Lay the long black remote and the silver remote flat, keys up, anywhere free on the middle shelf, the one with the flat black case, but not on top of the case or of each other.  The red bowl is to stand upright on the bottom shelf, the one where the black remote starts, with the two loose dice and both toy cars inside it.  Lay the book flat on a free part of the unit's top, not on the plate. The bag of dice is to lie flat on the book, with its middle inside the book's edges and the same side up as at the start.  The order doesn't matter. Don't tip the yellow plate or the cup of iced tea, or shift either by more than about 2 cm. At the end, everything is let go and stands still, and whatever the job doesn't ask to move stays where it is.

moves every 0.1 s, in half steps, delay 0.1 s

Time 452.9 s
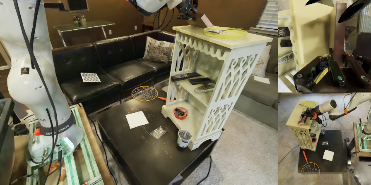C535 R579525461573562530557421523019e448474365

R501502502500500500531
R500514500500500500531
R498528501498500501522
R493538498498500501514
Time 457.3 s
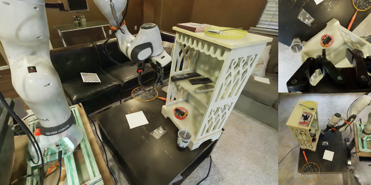C535 R536608430529593523515471595049e448475367

R512588493491478495500
R512598493489474493500
R516582494491478495500
R517586496491478495500
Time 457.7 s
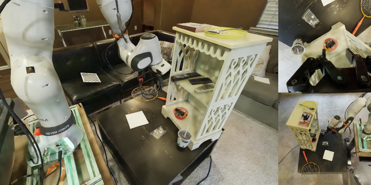C535 R535620427527594521507476597049e454479371

R520590499492476494500
R520600499491474492500
R520584499494478492500
R520590499492478494500
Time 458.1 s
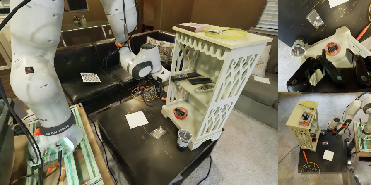C535 R534631425526595519497481598049e461485375

R522594498492478494500
R522602495491476492500
R523586496494480492500
R523592496494480492500
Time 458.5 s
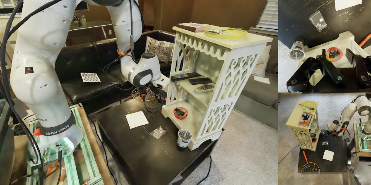C535 R534643424525595517489485598049e468492379

R523596496492478491500
R523606496492476491500
R522590498494480490500
R521594500494482490500
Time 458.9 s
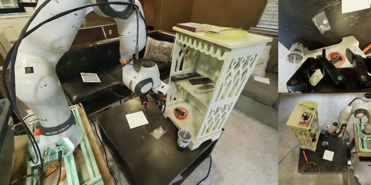C535 R534654422525596516481488598049e474501383

R523598502494480490500
R523606502491478489500
R521590503494482490500
R521596503494482490500
